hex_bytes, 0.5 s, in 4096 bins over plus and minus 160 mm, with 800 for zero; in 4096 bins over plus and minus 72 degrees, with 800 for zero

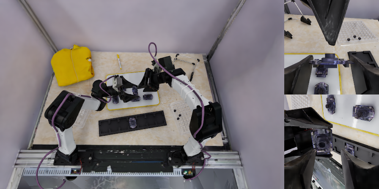R 13 745 431, -71 67 23, 69 72 3, 45. L -22 767 422, 99 -10 11, 10 -3 -99, 64. Camera 931, 2 89 46, 100 -2 0

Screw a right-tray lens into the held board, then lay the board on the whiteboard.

6B4B3F63374B6BC51DB7D8007FE8017FE800800BB1
